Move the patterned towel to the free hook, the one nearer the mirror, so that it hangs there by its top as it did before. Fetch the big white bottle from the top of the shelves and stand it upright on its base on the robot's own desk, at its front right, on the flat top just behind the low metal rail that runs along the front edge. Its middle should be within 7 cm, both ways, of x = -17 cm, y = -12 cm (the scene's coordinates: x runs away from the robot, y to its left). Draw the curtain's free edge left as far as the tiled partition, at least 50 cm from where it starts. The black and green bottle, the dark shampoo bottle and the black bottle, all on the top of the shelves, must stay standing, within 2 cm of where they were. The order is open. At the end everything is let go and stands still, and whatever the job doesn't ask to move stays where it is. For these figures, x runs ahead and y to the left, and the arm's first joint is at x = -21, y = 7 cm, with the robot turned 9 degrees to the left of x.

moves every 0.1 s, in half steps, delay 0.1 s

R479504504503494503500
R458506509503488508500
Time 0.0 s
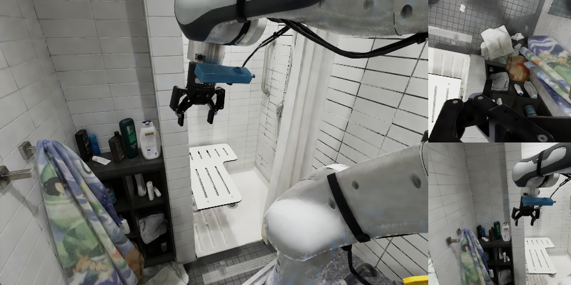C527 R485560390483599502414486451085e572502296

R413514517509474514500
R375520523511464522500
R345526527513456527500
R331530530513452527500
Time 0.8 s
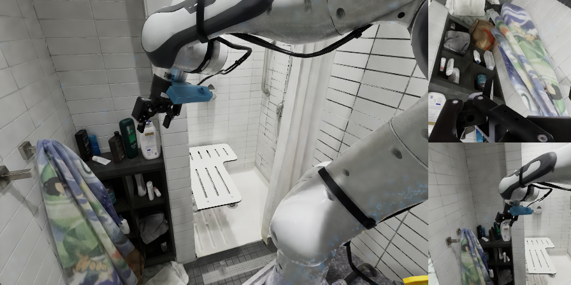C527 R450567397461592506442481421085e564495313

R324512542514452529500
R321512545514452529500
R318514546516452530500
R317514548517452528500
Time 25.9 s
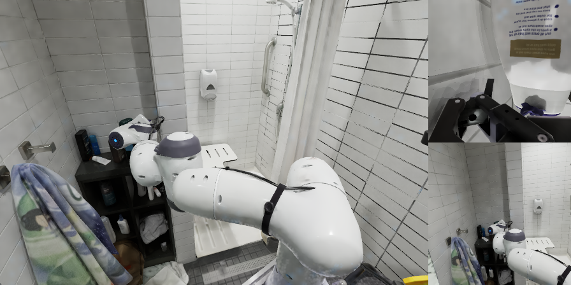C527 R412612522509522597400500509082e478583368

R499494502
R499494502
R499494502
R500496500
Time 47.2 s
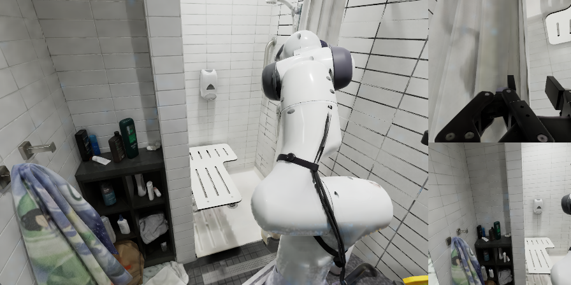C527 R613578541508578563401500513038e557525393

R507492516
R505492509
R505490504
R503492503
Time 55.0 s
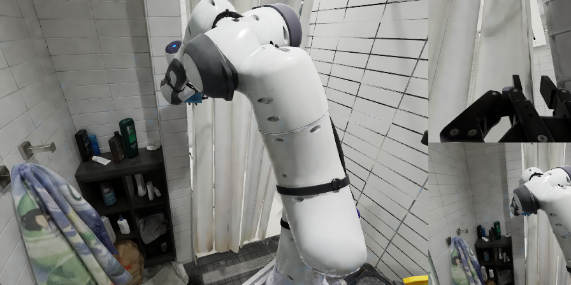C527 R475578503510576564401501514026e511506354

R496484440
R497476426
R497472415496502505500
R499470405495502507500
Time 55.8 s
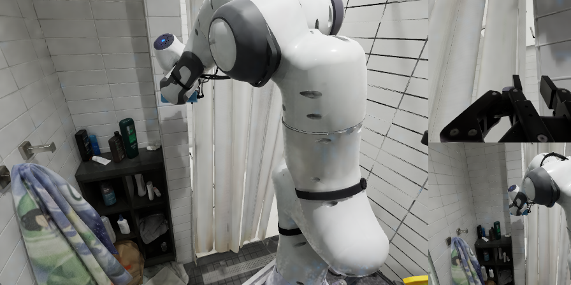C527 R472570485511574566401504513026e523498344

R507496473493502508500
R508496486495504507500
R509494493499504504500
R506492496
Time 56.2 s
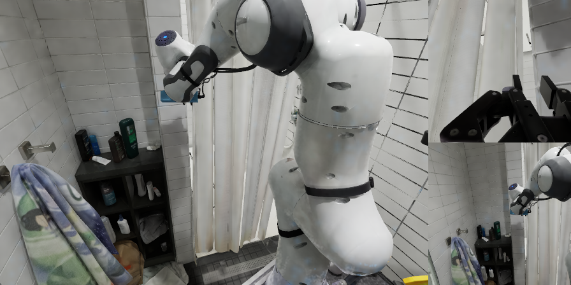C527 R472571481509576564401502512026e532496345

R506492496499504504500
R504492495499504504500
R505492498
R503492499
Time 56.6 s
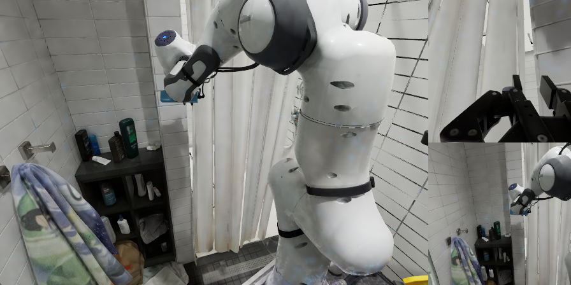C527 R472570480510576564401501514026e533496345

R500494500
hold
hold
hold
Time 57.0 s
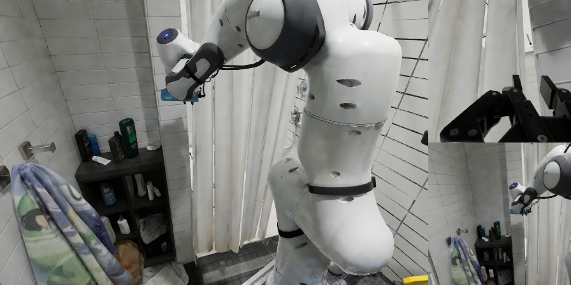C527 R473570480509577563401500514026e536495346

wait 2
R501498503
R502498505
R500500504
R500498504
R500498504
R500498504
R500498504
R500498504
R501500503
hold
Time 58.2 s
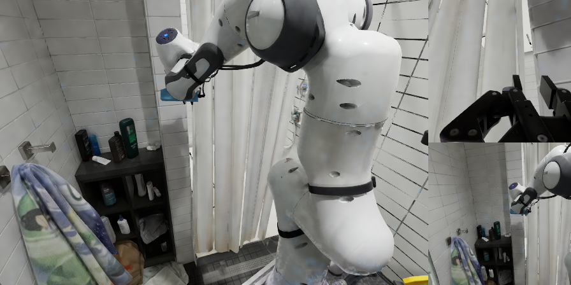C527 R472570480509577563401500514026e535495345

hold
hold
hold
hold
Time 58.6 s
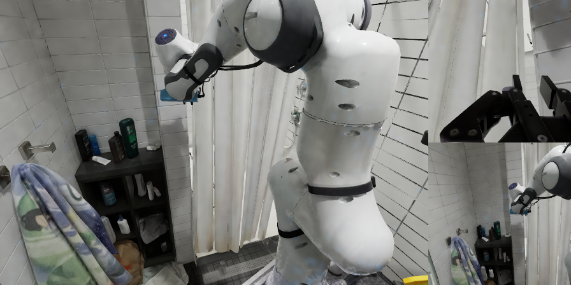C527 R472570480509577564401501514026e535495345

done
